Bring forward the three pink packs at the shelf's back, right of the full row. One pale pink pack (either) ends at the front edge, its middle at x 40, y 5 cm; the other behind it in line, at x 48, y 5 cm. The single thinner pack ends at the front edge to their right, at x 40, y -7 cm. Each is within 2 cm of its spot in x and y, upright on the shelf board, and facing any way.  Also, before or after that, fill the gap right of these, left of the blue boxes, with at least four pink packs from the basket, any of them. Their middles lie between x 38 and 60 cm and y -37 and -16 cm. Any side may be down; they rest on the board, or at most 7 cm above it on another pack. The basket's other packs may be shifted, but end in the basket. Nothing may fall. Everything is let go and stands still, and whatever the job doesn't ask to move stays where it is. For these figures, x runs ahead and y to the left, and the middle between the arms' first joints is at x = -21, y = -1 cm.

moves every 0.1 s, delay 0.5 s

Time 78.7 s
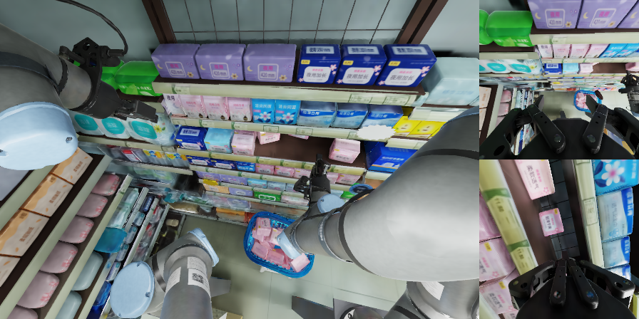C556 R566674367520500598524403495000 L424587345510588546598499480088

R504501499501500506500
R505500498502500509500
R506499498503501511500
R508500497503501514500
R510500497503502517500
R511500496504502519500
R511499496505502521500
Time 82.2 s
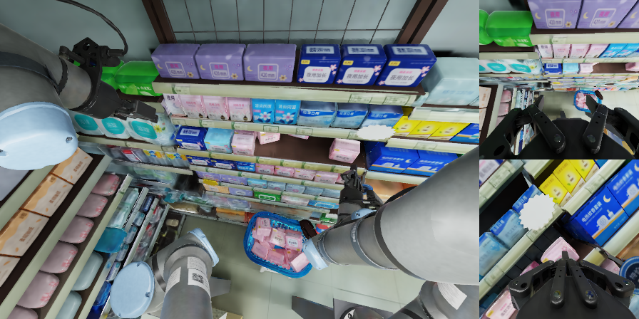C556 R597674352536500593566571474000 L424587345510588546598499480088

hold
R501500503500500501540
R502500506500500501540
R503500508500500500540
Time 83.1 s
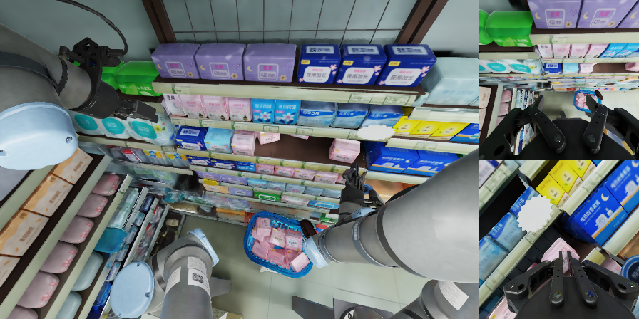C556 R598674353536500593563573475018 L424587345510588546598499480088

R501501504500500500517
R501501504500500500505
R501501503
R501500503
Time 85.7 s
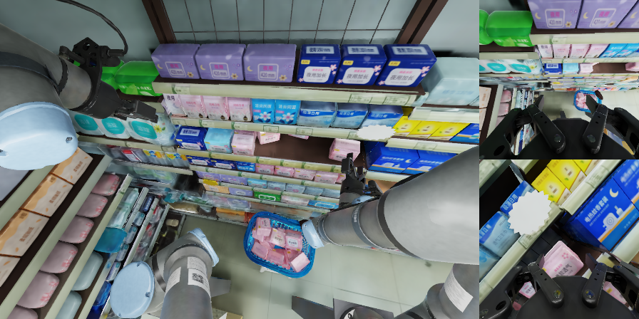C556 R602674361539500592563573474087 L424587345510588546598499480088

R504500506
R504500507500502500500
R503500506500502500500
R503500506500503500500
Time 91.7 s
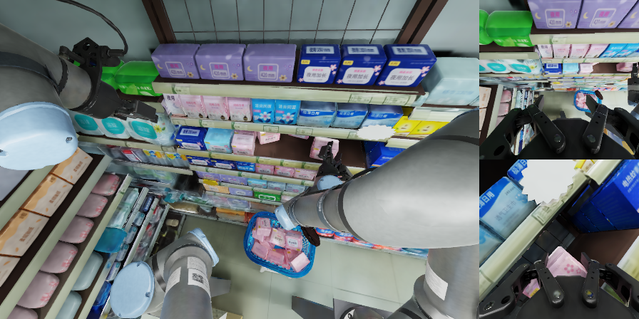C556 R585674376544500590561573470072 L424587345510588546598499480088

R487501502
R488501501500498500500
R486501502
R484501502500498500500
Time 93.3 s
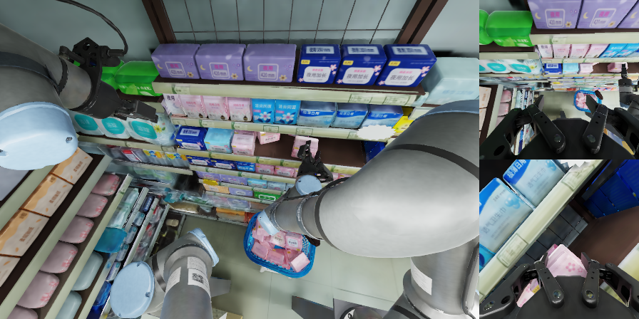C556 R563674380536500593563574476072 L424587345510588546598499480088

R487501502
R487501501500498500500
R486501502
R483501502500497500500
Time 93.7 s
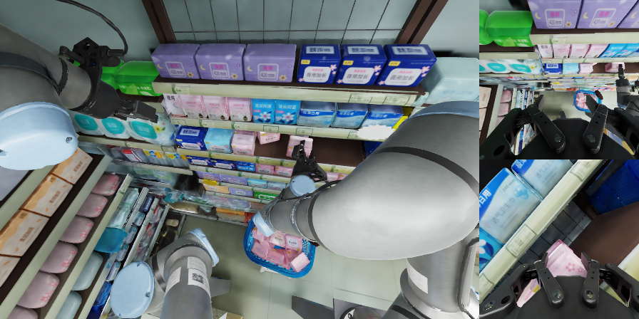C556 R557674381534500594564573477072 L424587345510588546598499480088

R484501502
R484501502500497500500
R483501503
R484501503500498499500
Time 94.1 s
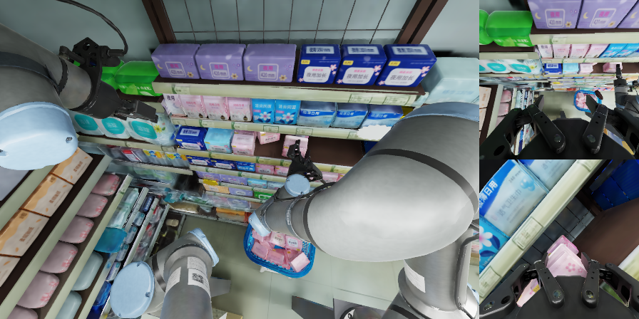C556 R552674382532500595564573478072 L424587345510588546598499480088

R487501502
R488501501499498499500
R486501501
R483501502499498500500
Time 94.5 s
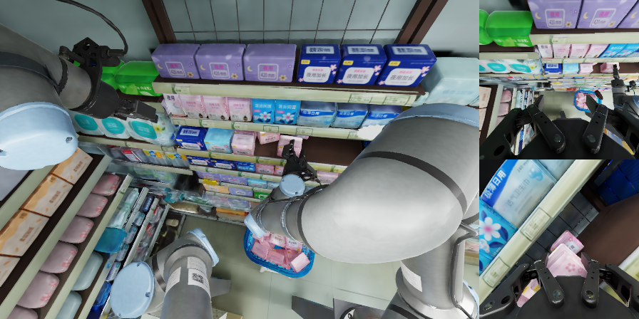C556 R546674383530500595565574480072 L424587345510588546598499480088

R483501502500498500500
R484501502
R484501502500498500500
R484501502
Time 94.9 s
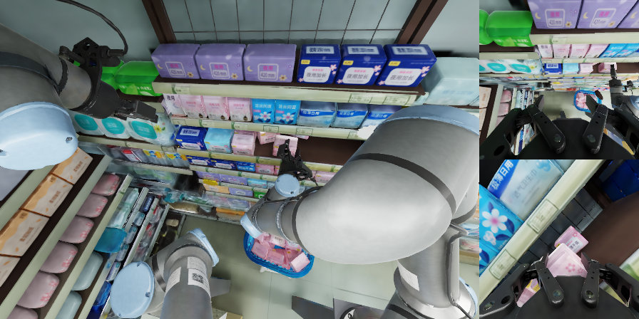C556 R541674384528500596566573481072 L424587345510588546598499480088

R488501502500498500500
R489501502
R490501502500498500500
R488501501
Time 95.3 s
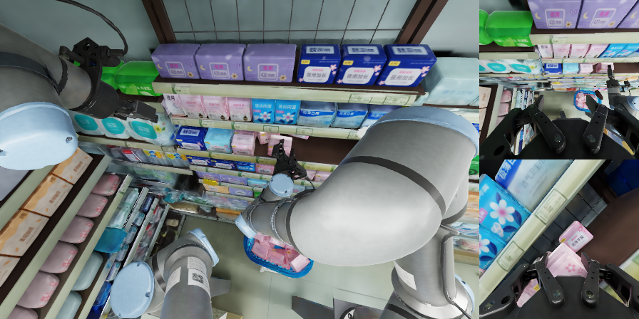C556 R535674384526500597566573482072 L424587345510588546598499480088

R490501501500498500500
R491501501
R492501501
R492501501
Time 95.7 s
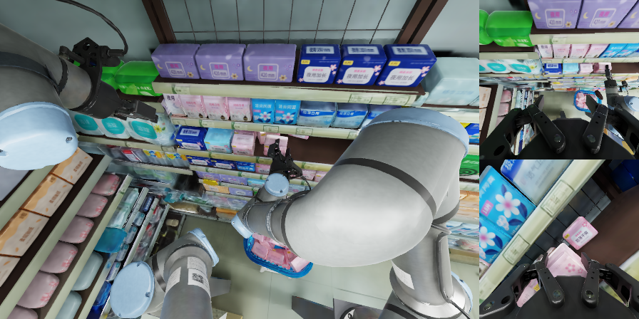C556 R530674385524500597566573484072 L424587345510588546598499480088

R494501501499499499500
R495501501
R495501501
R495501500
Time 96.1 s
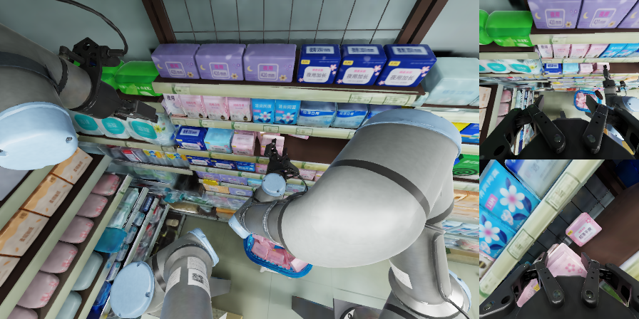C556 R527674386522500597566574485072 L424587345510588546598499480088

R495501500
R496501500
R496501500500499500500
R497501500
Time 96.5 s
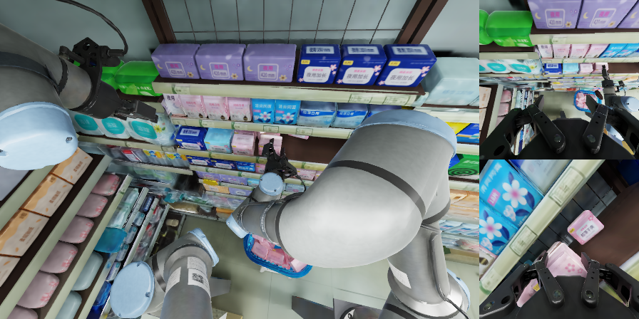C556 R525674386522500598566573485072 L424587345510588546598499480088

R497501500
R497501500
R497501500
R497501500
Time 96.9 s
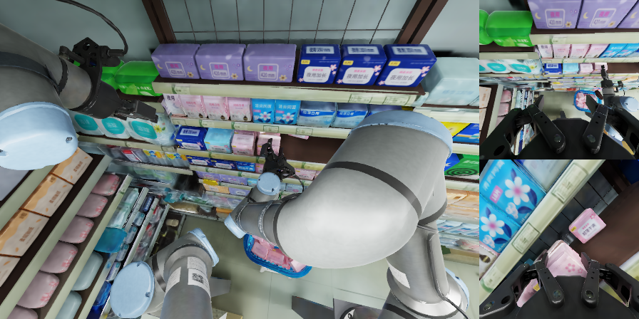C556 R523674386522500598566573485072 L424587345510588546598499480088

R498501500
R497501500
R497501500500499500500
R497501500
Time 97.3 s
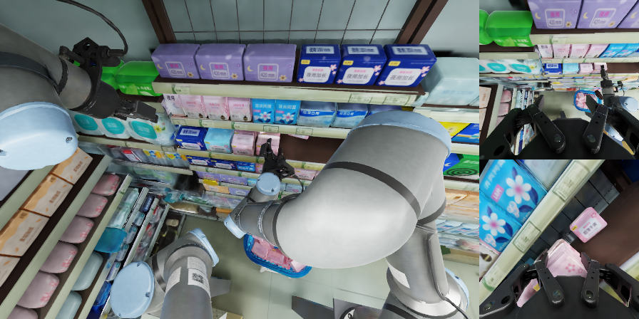C556 R522674387521500598566573486072 L424587345510588546598499480088

R497501500
hold
hold
hold
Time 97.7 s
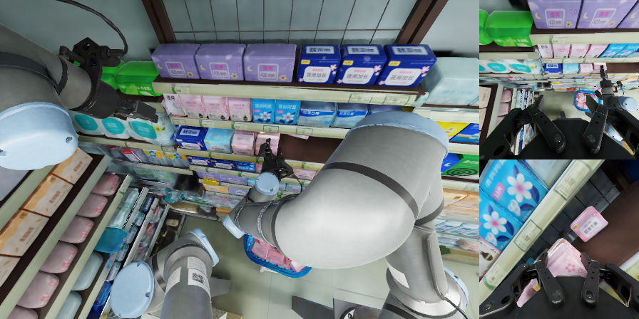C556 R521674387521500598566573486072 L424587345510588546598499480088

hold
hold
R500501500500499499515
R500501500500499499515
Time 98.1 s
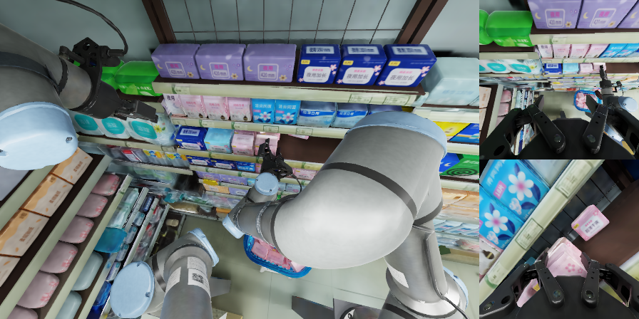C556 R520674387520500598566574486072 L424587345510588546598499480088

R500501500500500499515
hold
hold
hold
hold
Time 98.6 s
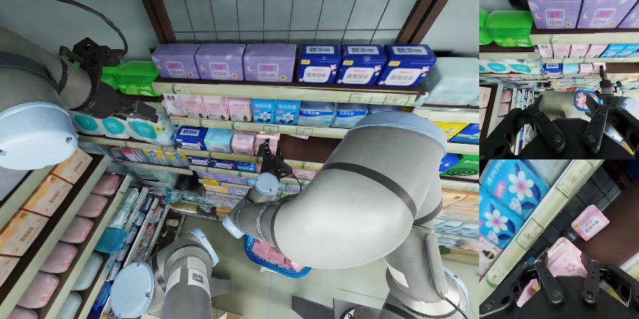C556 R520674387520500598567573487078 L424587345510588546598499480088

hold
hold
hold
hold
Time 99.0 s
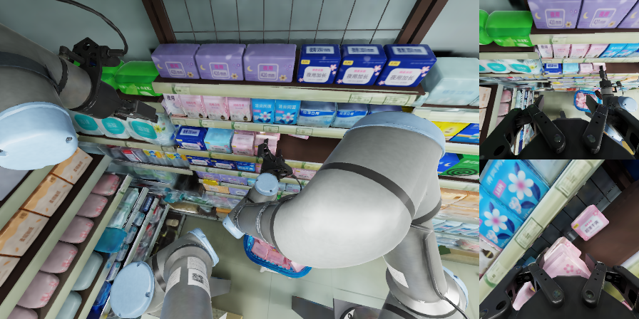C556 R520674387520500598567573486087 L424587345510588546598499480088

R506500499
R512500498500501501500
R516499497500502501500
R516498497
R517499497500502500500
R517499497500502500500
R516499497500503500500
R512499498
R512499499
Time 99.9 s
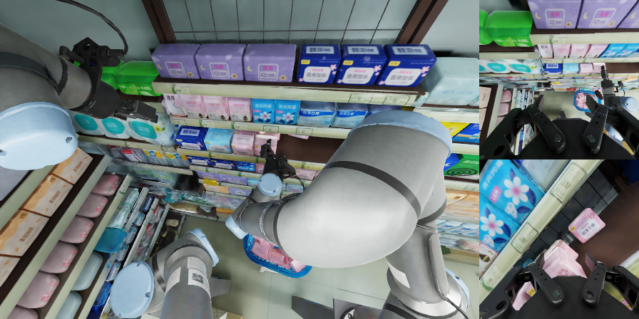C556 R524674386521500598567573485087 L424587345510588546598499480088

R514499500500502500500
R517499501
R516499501500502500500
R516499501500502500500
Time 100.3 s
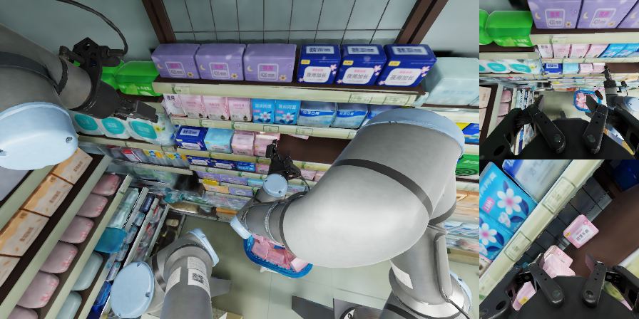C556 R530674385524500597566573483087 L424587345510588546598499480088

R516499501
R517499501500502500500
R512499500
R511499503500502500500
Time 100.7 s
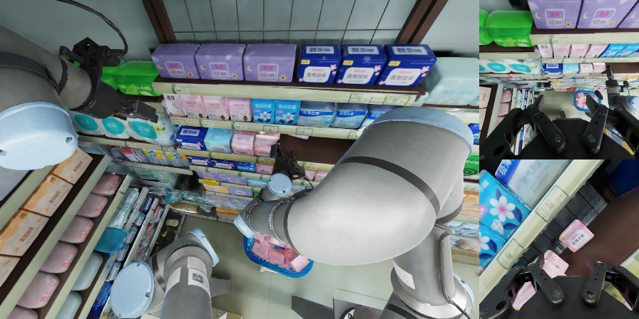C556 R535674385526500596566573482087 L424587345510588546598499480088

R512499506
R514499509500502500500
R513500508
R513500509500502500500
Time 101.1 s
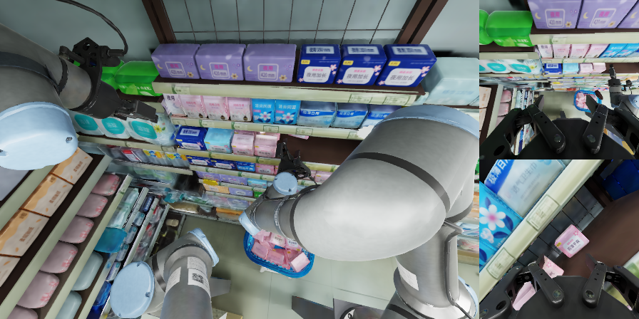C556 R541674385528500596566573480087 L424587345510588546598499480088

R514500508
R513500508500502500500
R511500506
R510500507
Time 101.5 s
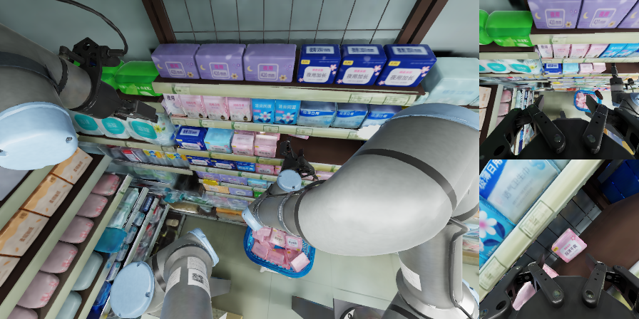C556 R546674387530500595565573479087 L424587345510588546598499480088

R509501506500501500500
R509501506
R508501505
R508500505
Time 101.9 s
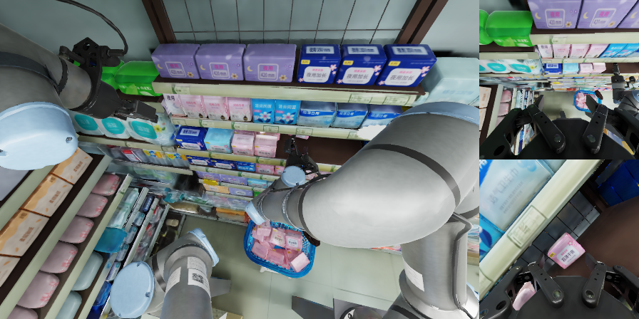C556 R551674390532500595565573478087 L424587345510588546598499480088

R506500505500501500500
R505500504
R505500504
R505500503
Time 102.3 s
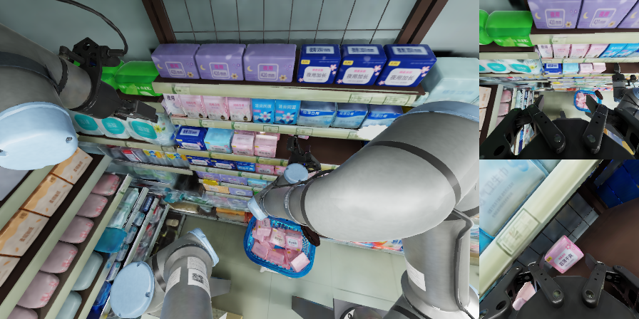C556 R554674392534500594564573477087 L424587345510588546598499480088

R504500504
R504501503500501500500
R503501503
R503500502
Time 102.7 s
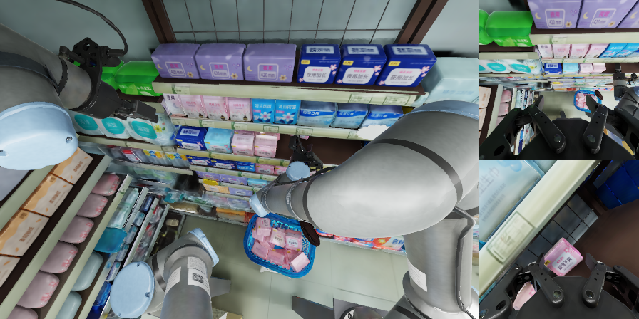C556 R557674393534500594564573476087 L424587345510588546598499480088

R503500502
R503500502
R502500502
R502500502
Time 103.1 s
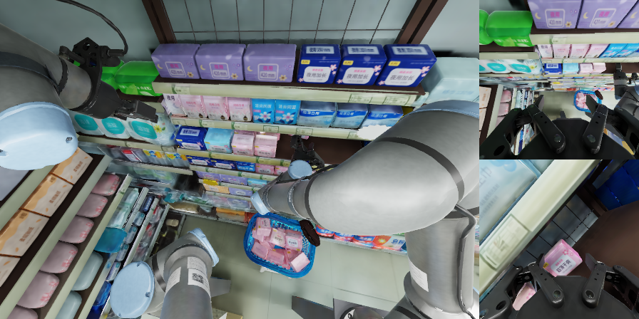C556 R559674394535500594564573476087 L424587345510588546598499480088

R502500502
R502500502
R502500502
R502500502
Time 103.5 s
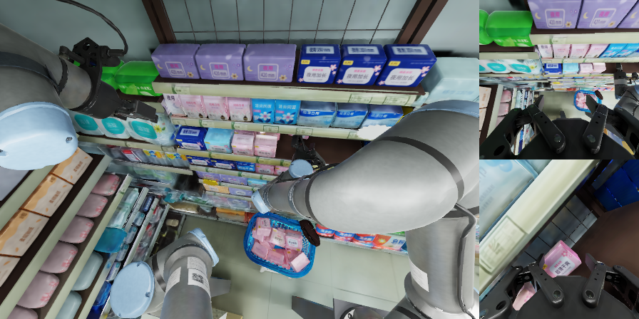C556 R560674395535500594564573476087 L424587345510588546598499480088

R502500502500501500500
R502501502
R502501502
hold
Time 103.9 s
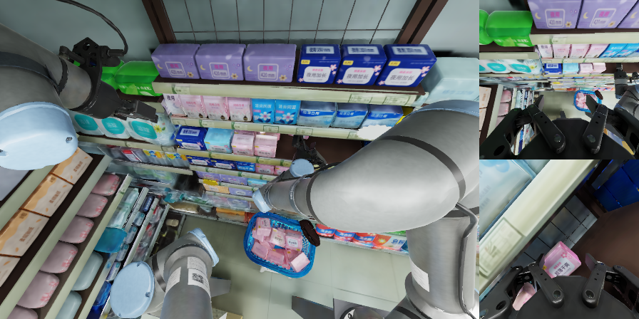C556 R561674395535500594564573476087 L424587345510588546598499480088

hold
hold
hold
hold
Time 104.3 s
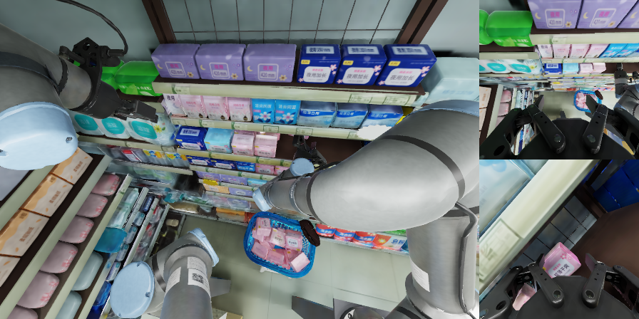C556 R562674396536500593564573475087 L424587345510588546598499480088

R502500506
R504500511
R505500515
R505500514
R504500512
R504500511
R503500509
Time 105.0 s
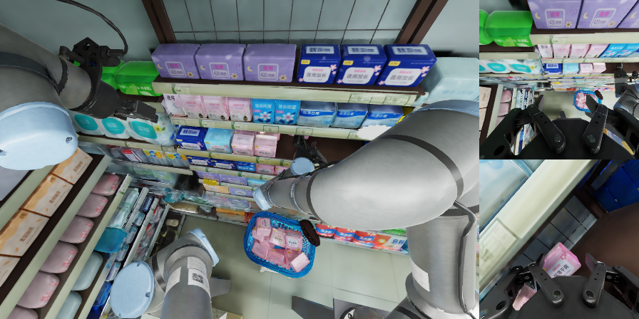C556 R562674397536500593564573475087 L424587345510588546598499480088

R503500508
R503500507
R503500507
R503500507
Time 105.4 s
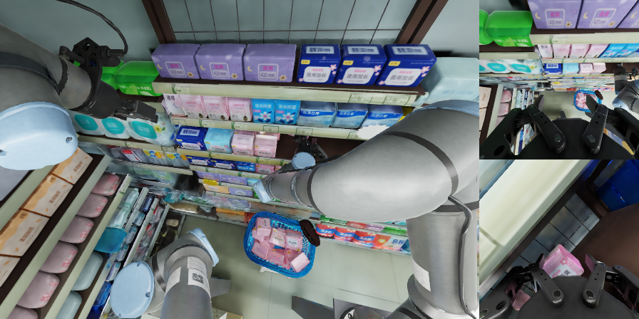C556 R564674402536500593564573475087 L424587345510588546598499480088

R502500506
R502500506
R501500505
R501500504
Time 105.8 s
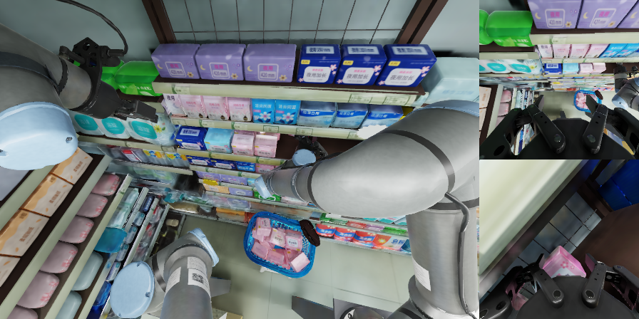C556 R565674405536500593564573475087 L424587345510588546598499480088

R501500504
R502500504
R501500503
R501500502
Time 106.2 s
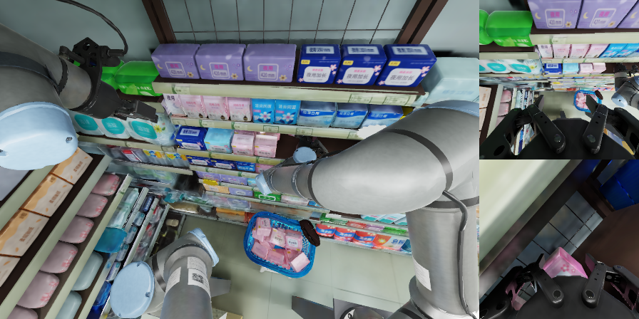C556 R566674407536500593564573475087 L424587345510588546598499480088

R501500503
R501500503
R501500503
R501500502
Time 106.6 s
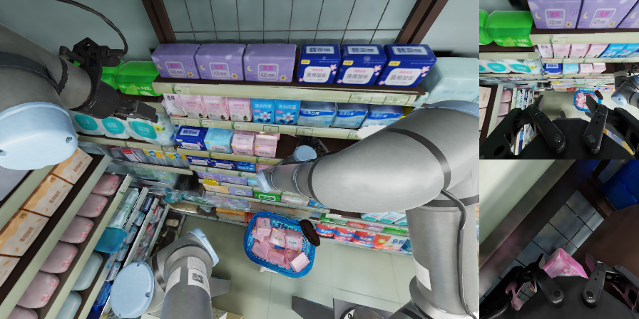C556 R566674409536500593564573475087 L424587345510588546598499480088

R501500503
R501500503
R501500503
R501500502
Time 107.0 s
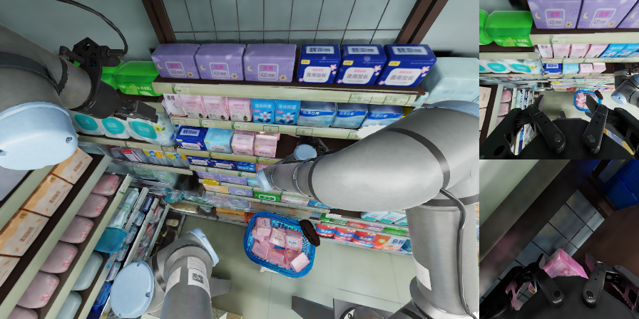C556 R566674410536500593564573475087 L424587345510588546598499480088

R501501502
R500500502
hold
hold
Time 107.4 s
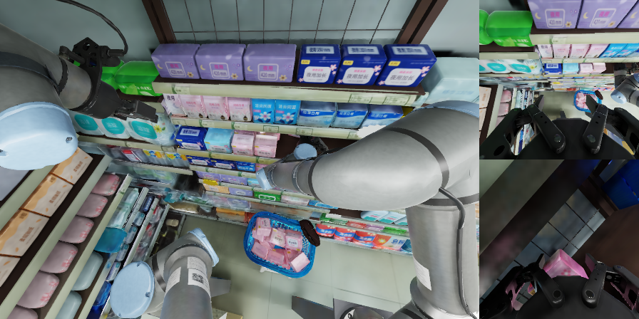C556 R567674411536500593564573475087 L424587345510588546598499480088

hold
hold
R500500500500500500476
R500500500500500500476
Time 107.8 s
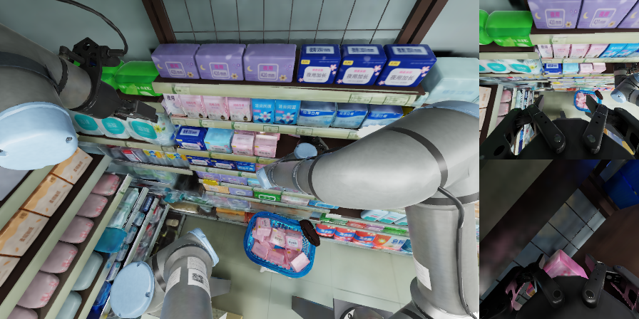C556 R567674411536500593564573475087 L424587345510588546598499480088

R500500500500500500476
R500500500500500500491
R501502499
hold
hold
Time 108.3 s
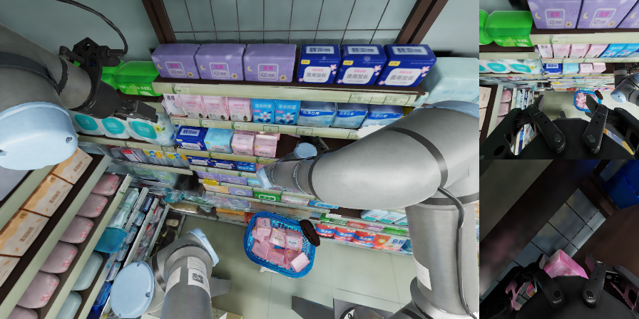C556 R567674411536500593564573475079 L424587345510588546598499480088

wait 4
R502501494500495500500
R504501488500490500500
R505501484500487500500
R504501488500491500500
R500501488499493500500
R497501487499494500500
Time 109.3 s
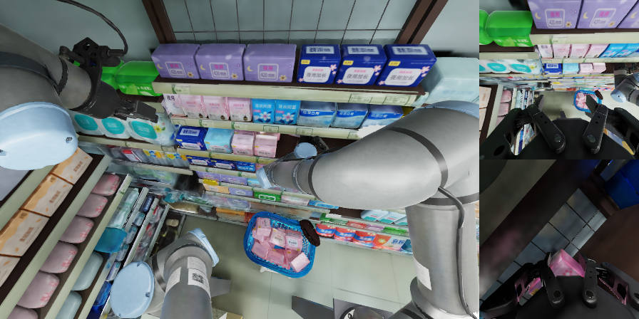C556 R567673411536500593564573476063 L424587345510588546598499480088

R495501484499492500500
R495501484500492500500
R496501487500493500500
R493501488500496500500
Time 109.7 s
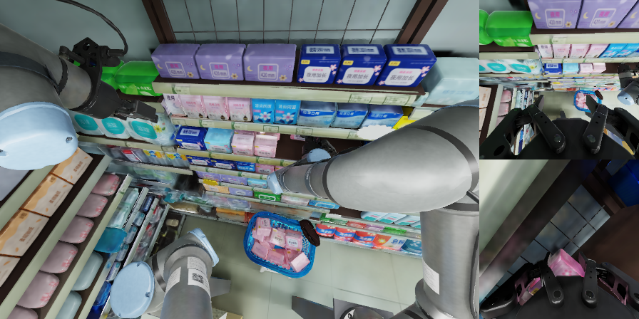C556 R568674407523500597566573485063 L424587345510588546598499480088

R491501489
R488501487500498500500
R489501487
R488501487500497499500
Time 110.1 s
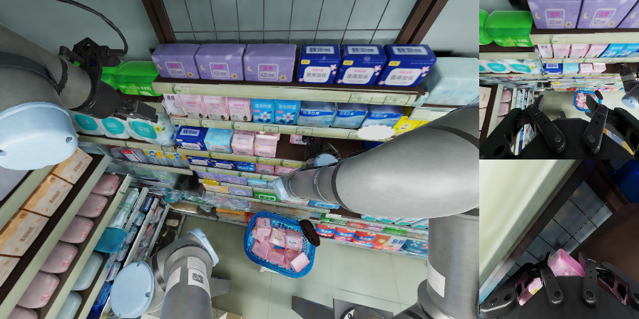C556 R566674402514500599567573490063 L424587345510588546598499480088

R488501487
R489501488499498499500
R490501489
R491501490499498500500
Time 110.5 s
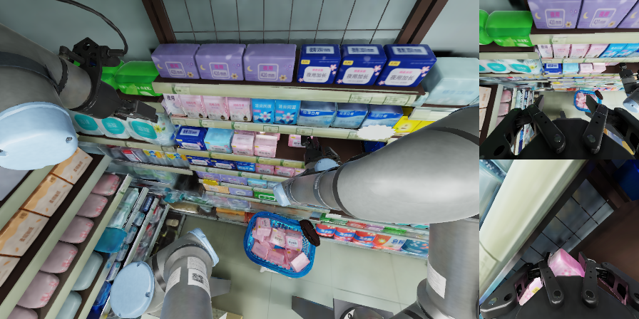C556 R563674398511500599567574493063 L424587345510588546598499480088

R491501490
R492501491500498500500
R493500492
R494500493
